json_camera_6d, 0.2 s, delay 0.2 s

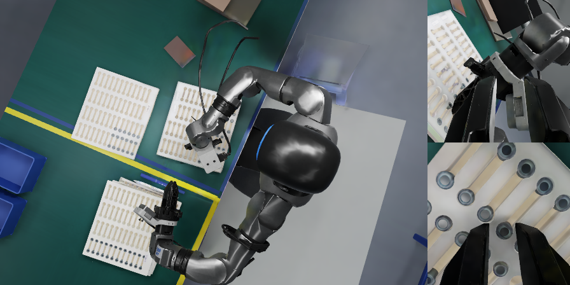R -20 28 1069, 16 33 93, -90 43 0, 16. L -113 117 931, 17 -98 13, 51 -2 -86, 17. Camera 1099, 0 -3 -100
{"right": {"position": [-0.020, 0.028, 1.069], "rotation": [0.397, 0.843, -0.362, -0.904, 0.427, 0.002], "gripper": 0.016}, "left": {"position": [-0.113, 0.117, 0.931], "rotation": [-0.845, -0.210, -0.493, 0.508, -0.024, -0.861], "gripper": 0.017}}

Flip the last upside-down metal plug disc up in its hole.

{"right": {"position": [-0.021, 0.019, 1.015], "rotation": [0.617, 0.699, -0.362, -0.752, 0.659, -0.009], "gripper": 0.018}, "left": {"position": [-0.113, 0.116, 0.931], "rotation": [-0.844, -0.209, -0.494, 0.509, -0.022, -0.861], "gripper": 0.018}}
